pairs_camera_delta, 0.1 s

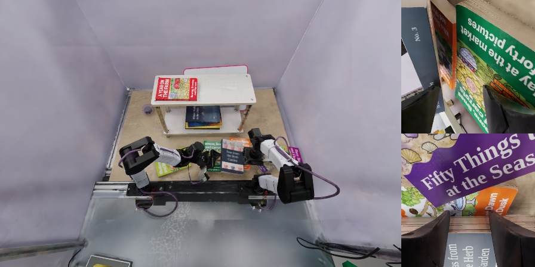R 258 153 957, 5 49 87, -9 87 -49, 49. L 89 140 949, 83 28 48, -56 44 71, 57. Camera 952, -1 -49 -87

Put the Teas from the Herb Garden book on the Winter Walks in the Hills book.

R: position x=-27 y=-12 z=-5 rotation rx=+1.5 ry=-7.6 rz=+3.2 grip=+1 | L: position x=+5 y=-7 z=-9 rotation rx=-0.5 ry=+2.8 rz=-1.1 grip=+18
